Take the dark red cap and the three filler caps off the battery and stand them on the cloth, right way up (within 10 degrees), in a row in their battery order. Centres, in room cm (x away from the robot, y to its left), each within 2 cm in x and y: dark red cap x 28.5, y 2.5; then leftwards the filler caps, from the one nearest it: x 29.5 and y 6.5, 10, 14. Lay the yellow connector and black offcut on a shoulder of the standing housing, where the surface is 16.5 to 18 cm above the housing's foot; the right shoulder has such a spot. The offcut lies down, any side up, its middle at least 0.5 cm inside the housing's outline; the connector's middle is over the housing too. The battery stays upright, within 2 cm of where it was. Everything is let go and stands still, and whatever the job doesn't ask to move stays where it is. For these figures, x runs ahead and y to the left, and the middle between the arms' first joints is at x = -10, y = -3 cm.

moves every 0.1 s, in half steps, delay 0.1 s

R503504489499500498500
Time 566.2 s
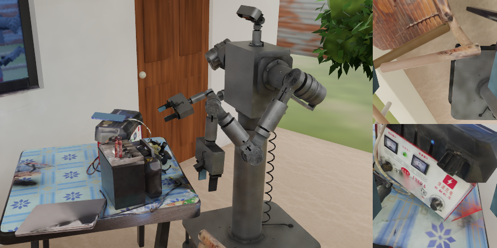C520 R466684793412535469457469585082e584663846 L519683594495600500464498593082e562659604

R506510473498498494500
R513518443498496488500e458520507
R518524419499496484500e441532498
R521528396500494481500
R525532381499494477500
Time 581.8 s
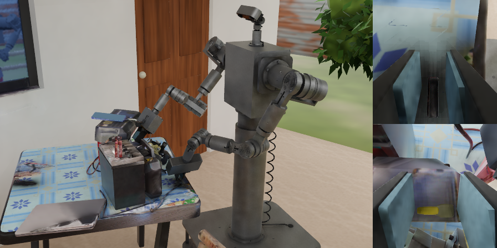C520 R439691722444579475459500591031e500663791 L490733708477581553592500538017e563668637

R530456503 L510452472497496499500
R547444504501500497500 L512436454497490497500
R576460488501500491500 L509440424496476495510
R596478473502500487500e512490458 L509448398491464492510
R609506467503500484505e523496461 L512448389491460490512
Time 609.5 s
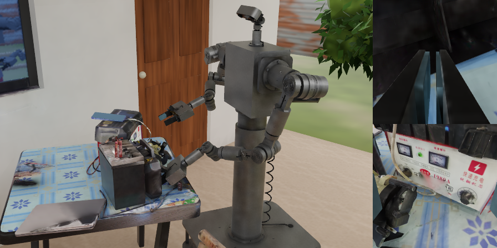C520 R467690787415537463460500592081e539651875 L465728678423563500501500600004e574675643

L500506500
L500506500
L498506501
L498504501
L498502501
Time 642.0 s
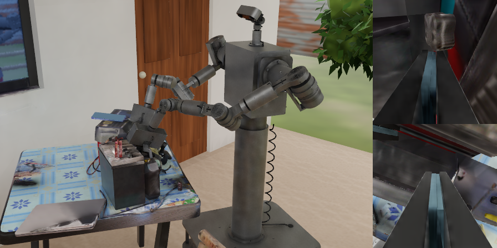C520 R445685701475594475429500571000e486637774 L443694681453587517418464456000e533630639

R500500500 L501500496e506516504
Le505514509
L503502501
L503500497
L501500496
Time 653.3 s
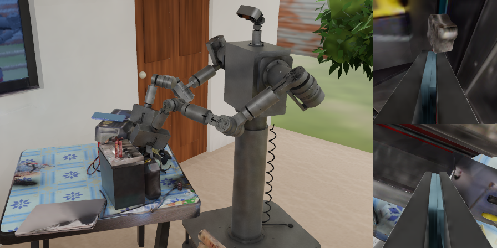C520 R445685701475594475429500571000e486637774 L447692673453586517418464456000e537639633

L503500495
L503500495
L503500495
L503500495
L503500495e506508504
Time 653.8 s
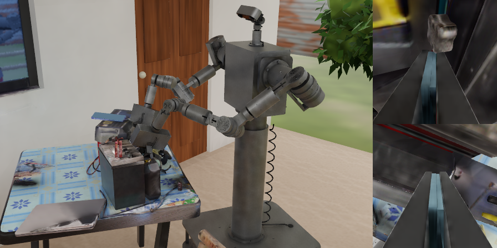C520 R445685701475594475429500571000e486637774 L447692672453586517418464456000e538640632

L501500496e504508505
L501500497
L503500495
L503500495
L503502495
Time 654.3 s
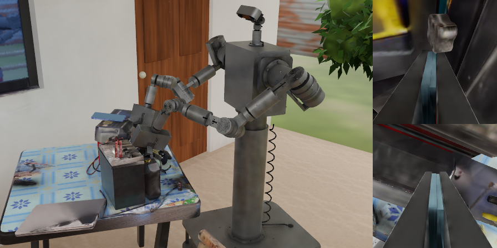C520 R445685701475594475429500571000e486637774 L448692671453587517418464456000e539641632

L503502495
L503500495
L503500495
L503500495
R500500500 L503500495
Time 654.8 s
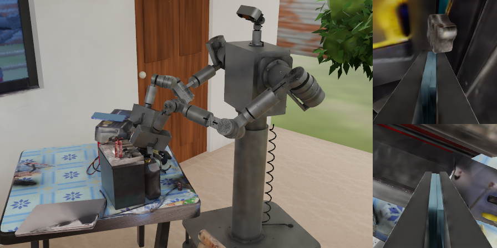C520 R445685701475594475429500571000e486637774 L448692670453586517418464456000e539642631

L503500495
L503500495
L503500495
L503500495
L503500495
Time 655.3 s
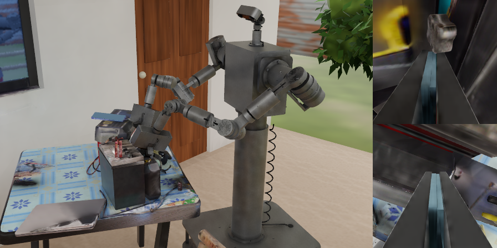C520 R445685701475594475429500571000e486637774 L449692669453586517418463456000e539642630

L503500495
R500500500 L503500495
L503500495
L503500495
L503500495
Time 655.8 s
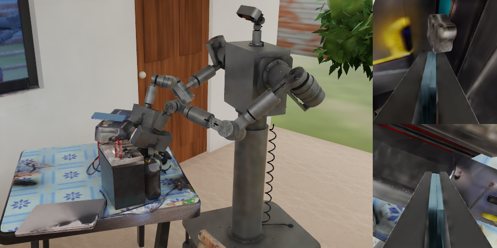C520 R445685701475594475429500571000e486637774 L449692668453586517418464456000e540643629

L503500495
L502500493
L502502493
L503500495
L501500497
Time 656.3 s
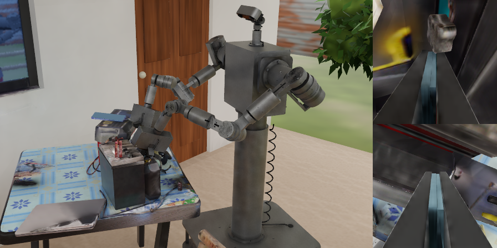C520 R445685701475594475429500571000e486637774 L450692667453586517418464456000e540643628

hold
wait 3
L503500495
L504500492
L503500491
L502500493
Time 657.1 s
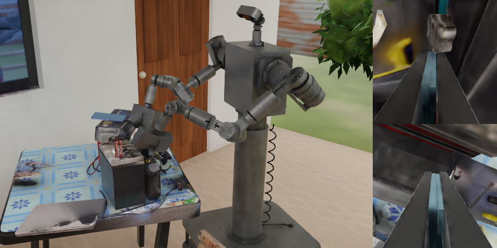C520 R445685701475594475429500571000e486637774 L450692665453586517418464456000e541644627

L503500495
L503500495
hold
hold
L503494501
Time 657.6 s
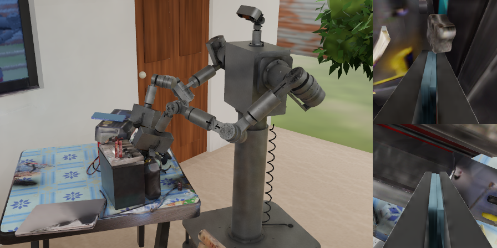C520 R445685701475594475429500571000e486637774 L451692664453587517418464456000e541644626

L505486503
L514466498498504501500
L525450492496508499500
L518460492483526499514
L513472494472544498507
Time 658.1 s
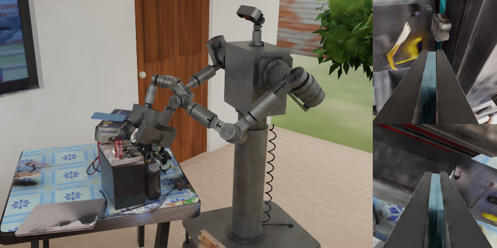C520 R445685701475594475429500571000e486637774 L455684664455588516413462468007e540641624

L508476493468552498500
L506480494464554499500
L506484492464554499507
L504486494466556498507
R500502500 L503488495467556496508e487472525
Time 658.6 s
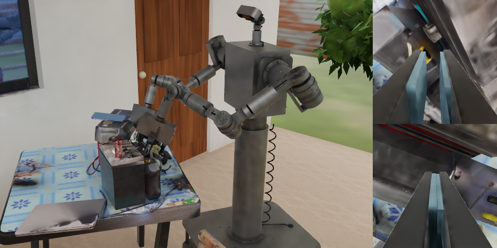C520 R445685701475594475429500571000e486637774 L458680662464593507411464529011e534630623

L503490495467556494505e488478533
L502496499470556493507
R500500500 L497500499470558493506
R500498500 L495506497472554492509
L495510497474550490507e494486546
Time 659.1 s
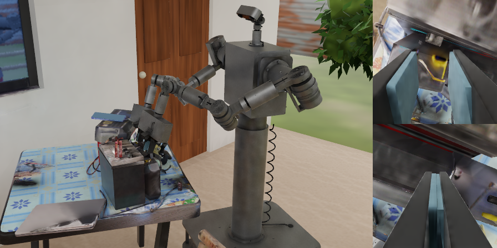C520 R445685701475594475429500571000e486637774 L458680660472596496441486580026e531623630

L492520496480538492500e500502544
L492530502490526495500
L493528498493514498500
L495524497
L498514501
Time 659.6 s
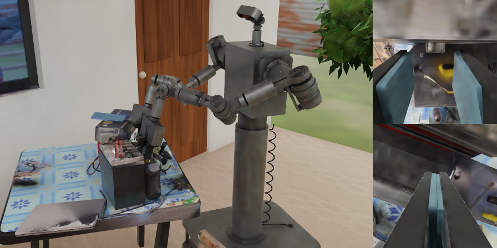C520 R445685701475594475429500571000e486637774 L456686659475596491460498591028e531621637

hold
hold
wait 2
L496510499
R500500500 L494520500
L496520499
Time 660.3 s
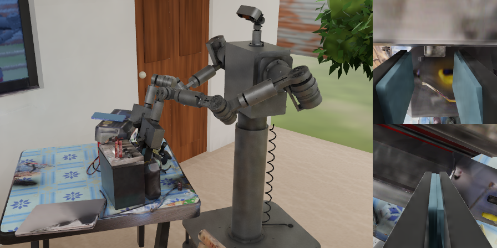C520 R445685701475594475429500571000e486637774 L456689660475596491460498592028e531621638

L495518497
L495514497
L497510497
L499506498
L500500500500500500500
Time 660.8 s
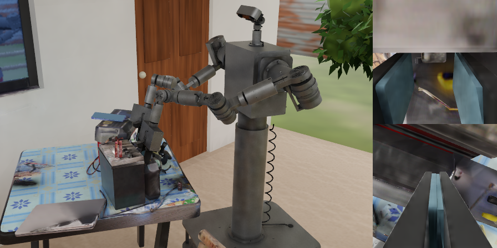C520 R445685701475594475430500571000e486637774 L454691659474596490461498592028e530619639

L500500500500500500500
L504506499
L504494499
R500500500 L504488501
L503490501
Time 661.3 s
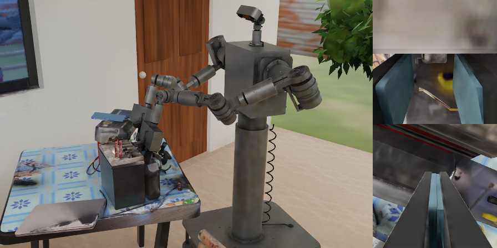C520 R445685701475594475430500571000e486637774 L456690659475596491460498592028e530619638

R500498500
hold
hold
L500502500498498501495
L497504499499498503495
L497506499
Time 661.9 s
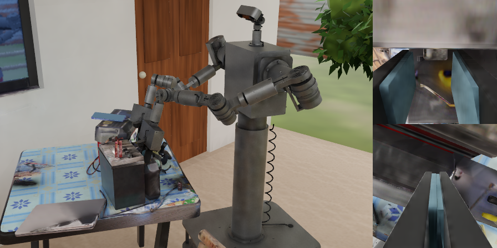C520 R445685701475594475430500571000e486637774 L455690660474596490460498591025e530620638

L499508498e503510510
R500500500 Le501508510
L501504504
R500502500 L500502500
L500504500
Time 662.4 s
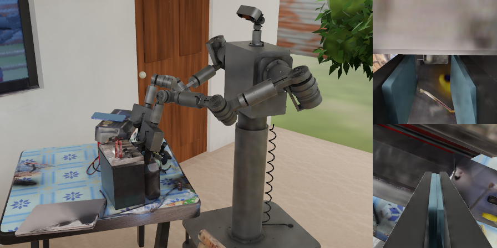C520 R445685701475594475430500571000e486637774 L455691659473596490459498591024e531621638

L500504500
hold
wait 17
L498500501
hold
L497500499
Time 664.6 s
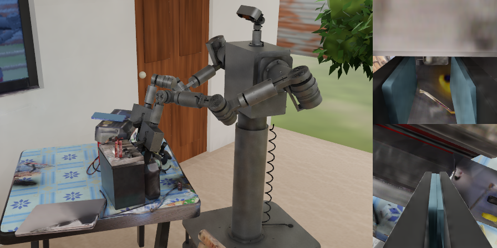C520 R445685701475594475430500571000e486637774 L455691659474596490459498591024e530620639

hold
hold
L498500501
hold
L498498501
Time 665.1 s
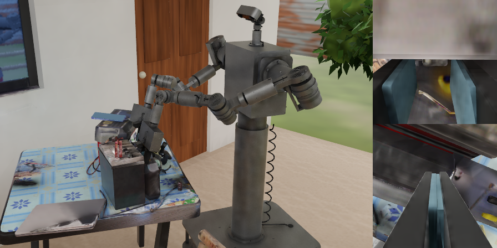C520 R445685701475594475430500571000e486637774 L454691659474596490459498591024e530620639

hold
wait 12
R501500502
hold
hold
hold
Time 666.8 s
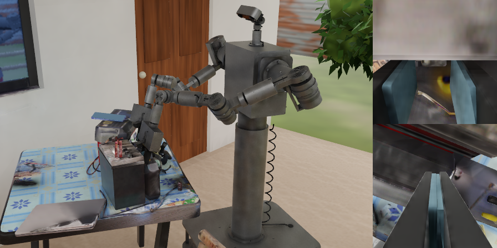C520 R445685701475594475430500571000e486637774 L454691659474596490460498591024e530619639

hold
hold
hold
R500502500
hold
hold
R500498500
hold
hold
L500500500500500500495
L500500500500500500495
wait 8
R500500500
L500506500500500500495
L500506500500500500495
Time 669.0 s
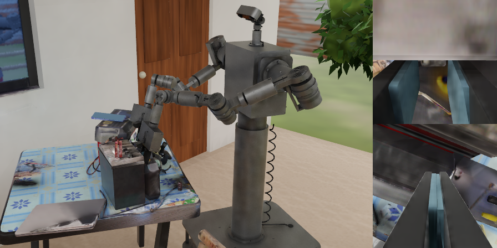C520 R445685701475594475430500571000e486637774 L454691659474596490460499592018e530619639

hold
L503504501
hold
R500500500
hold
R500502500
hold
hold
R500500500
R500498500
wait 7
L502498499
L502496499
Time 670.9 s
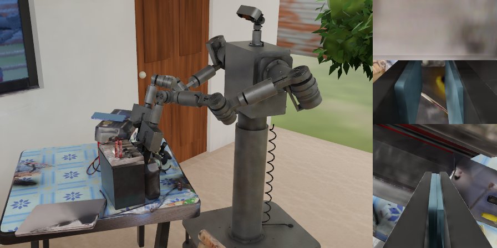C520 R445685701475594475430500571000e486637774 L454691659473596490460498591016e530619639

hold
hold
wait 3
L500500500500500500506
L500500500500500500506
hold
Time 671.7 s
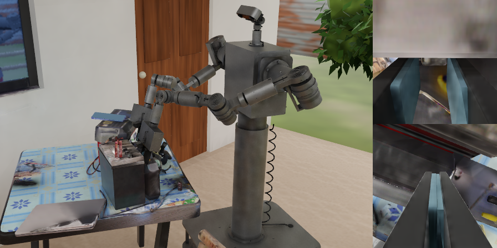C520 R445685701475594475430500571000e486637774 L455691659474596490460498591021e530620638

R500498500
hold
hold
L500502500
hold
R500500500 L500502500
R500502500 L500502500
L501502502
hold
hold
hold
R500502500
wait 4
L500502500500500500493
L500502500500500500494
hold
hold
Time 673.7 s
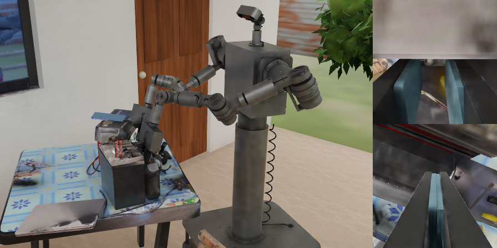C520 R445685701475594475430500571000e486637774 L455691659474596490460499591017e530620638

hold
hold
R500500500
hold
hold
R500498500
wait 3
R500500500
hold
R500502500 L503494501500500500504
L505486503
L505484503497500505508
L506484500497500509506e512544486
R500500500 L508486499491502518505e522570483
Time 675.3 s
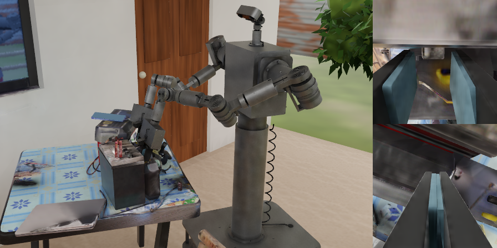C520 R445685701475594475430500571000e486637774 L456688659470595488460499591026e532624635

L511488507488500527500
R500500500 L514490506485500532505
R500498500 L516492505484502537500
L516498503483502537500e560608523
L517504507484500537500e572610540
